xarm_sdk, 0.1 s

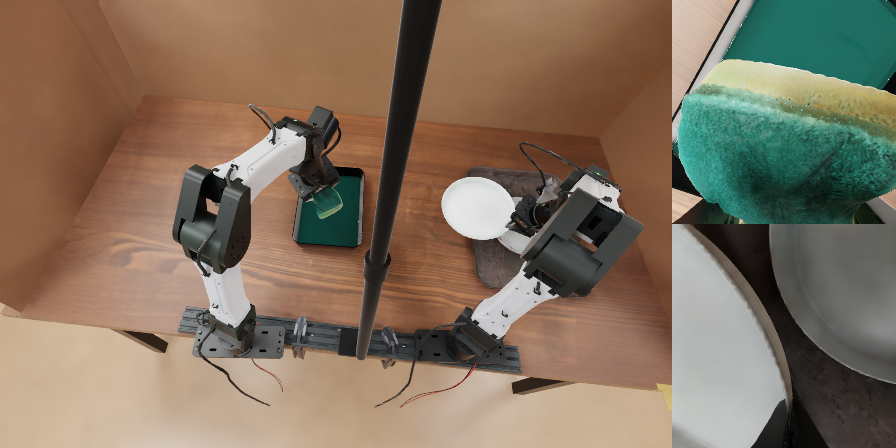R 285 -404 106, 30 25 -92, -50 -78 -38, 2. L 344 82 148, 20 -13 -97, 51 -84 22, 48. Camera -185 49 870, 52 -1 -86, 2 -100 2
right.set_servo_cartesian([284.9, -403.9, 106.1, -157.7, -6.5, -35.1])
right.set_gripper_position(21)
left.set_servo_cartesian([343.9, 81.9, 147.6, 167.5, -5.6, 32.4])
left.set_gripper_position(433)

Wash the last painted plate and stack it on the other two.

right.set_servo_cartesian([291.2, -435.4, 108.5, -155.5, -5.4, -34.6])
right.set_gripper_position(0)
left.set_servo_cartesian([351.0, 76.2, 143.5, 169.8, -5.6, 25.3])
left.set_gripper_position(397)
